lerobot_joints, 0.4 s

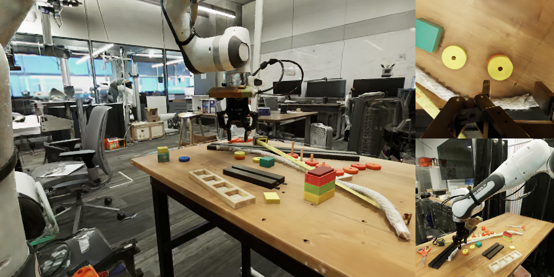R joints 11 27 7 -100 -4 128 -3, 637 201 67, 2 0 -100, -39 92 -1, 52. Camera 64 -313 227, 64 74 -20, 76 -65 -3
{"j1.pos": 11.2, "j2.pos": 26.9, "j3.pos": 7.1, "j4.pos": -99.8, "j5.pos": -3.9, "j6.pos": 127.9, "j7.pos": -3.1, "grip.pos": 63}

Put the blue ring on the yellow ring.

{"j1.pos": 10.7, "j2.pos": 17.1, "j3.pos": 12.7, "j4.pos": -109.3, "j5.pos": -4.0, "j6.pos": 126.3, "j7.pos": -17.2, "grip.pos": 63}
